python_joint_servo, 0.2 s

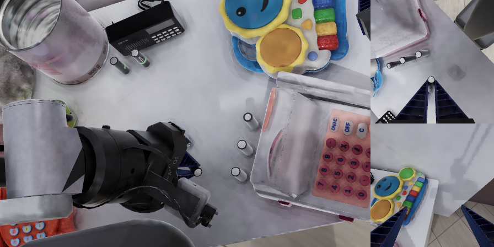R joints -17 -47 -29 -132 -60 91 -82, 436 -326 152, 78 20 -59, 25 -97 0, 103. L joints -106 62 -84 -130 -87 -55 -51, 272 3 62, 3 -37 -93, -71 65 -28, 13. Camera 93 -200 835, 30 24 -92, -16 -94 -30
right.servo_j([-0.303, -0.823, -0.509, -2.299, -1.047, 1.594, -1.424])
right.gripper.move(0.103)
left.servo_j([-1.842, 1.076, -1.470, -2.270, -1.522, -0.953, -0.896])
left.gripper.move(0.013)

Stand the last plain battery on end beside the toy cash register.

left.servo_j([-1.766, 1.137, -1.456, -2.293, -1.500, -0.846, -0.942])
left.gripper.move(0.000)
